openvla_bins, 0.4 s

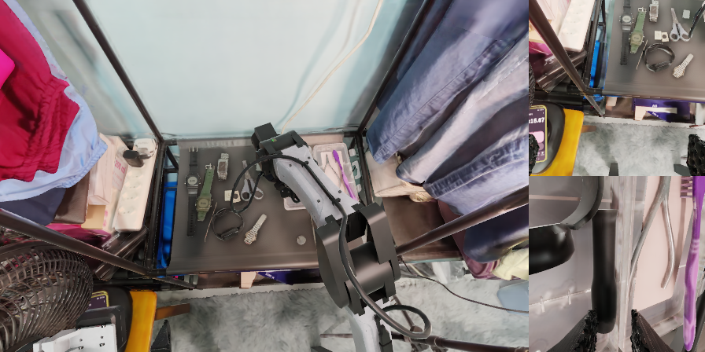R 123 25 781, 53 21 82, 83 -32 -45, 24. L -177 209 404, -8 -32 94, 99 -10 5, 94. Camera 754, 0 -41 -91

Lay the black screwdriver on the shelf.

128 131 135 125 129 128 64 128 128 128 128 128 128 255
